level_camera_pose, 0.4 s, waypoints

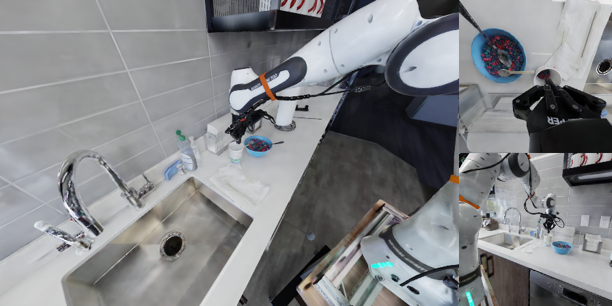R 36 448 616, -2 100 -2, -60 -3 -80, 5. Camera 596, -2 65 76, 100 3 0
R509612404498600498440497420005

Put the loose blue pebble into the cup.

R507614405500600499438500421000
